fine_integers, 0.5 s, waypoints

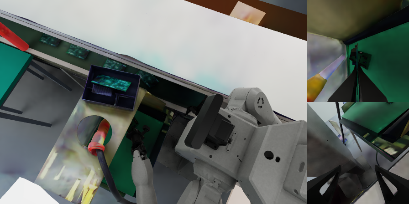R 111 -175 50, 22 81 -55, 84 -44 -31, 89. L 418 106 186, 59 -47 -66, -73 4 -68, 2. Camera 244 141 1275, 13 -23 -96, -86 -51 0
11065,-17467,4965,-20343,-10149,-8142,8888,41811,10595,18618,-16819,21209,-11967,236

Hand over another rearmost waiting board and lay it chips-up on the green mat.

11064,-17468,4965,-20343,-10149,-8142,9000,49217,23631,11096,-12399,17236,-12482,0
